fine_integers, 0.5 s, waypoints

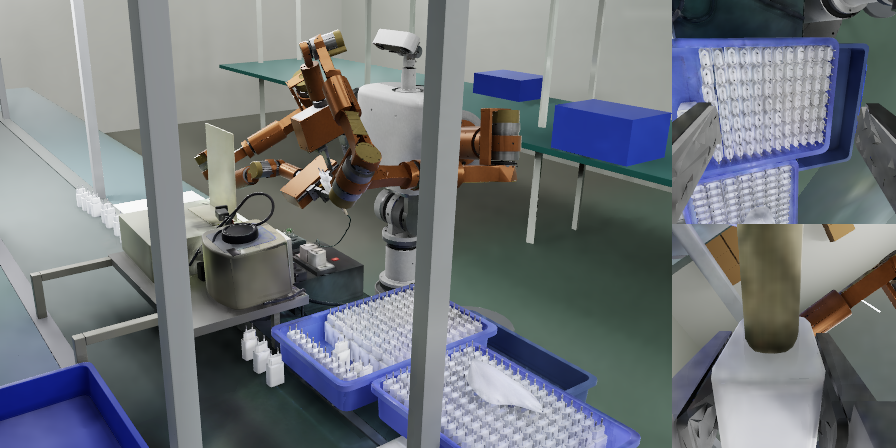R 238 47 369, 0 100 0, -85 0 52, 23. L 287 140 481, -34 -3 -94, -94 -1 34, 46. Camera 1241 1540 933, -53 -78 -34, -83 56 0
23821,4713,36880,-9015,15977,16026,2298,28687,13959,48147,20328,-20100,-3177,4632

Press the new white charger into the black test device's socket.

23474,-707,34004,-2493,21014,20974,1158,29515,20803,47809,20299,-20118,-3191,4566
